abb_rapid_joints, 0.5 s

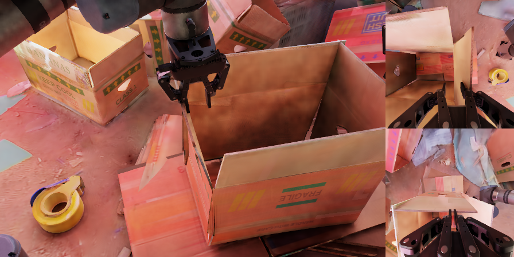R joints -72 -69 -82 -117 90 90, 326 -420 484, 2 1 -100, -95 -31 -2, 9. L joints -130 -84 -80 -100 86 123, 253 -23 441, 3 -12 -99, -28 95 -12, 42. Camera -263 -51 867, 72 5 -69, 7 -100 0
T_ROB_R: MoveAbsJ [-72.2,-69.2,-82.2,-117.1,90.2,89.6], vmax, fine, tool0;
T_ROB_R: g_MoveTo 8.7;
T_ROB_L: MoveAbsJ [-130.1,-83.7,-80.4,-100.1,86.4,123.3], vmax, fine, tool0;
T_ROB_L: g_MoveTo 42.0;

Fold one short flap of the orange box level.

T_ROB_R: MoveAbsJ [-77.8,-74.2,-79.0,-116.1,89.9,84.0], vmax, fine, tool0;
T_ROB_R: g_MoveTo 0.5;
T_ROB_L: MoveAbsJ [-129.9,-83.6,-80.7,-98.2,85.4,122.9], vmax, fine, tool0;
T_ROB_L: g_MoveTo 42.2;
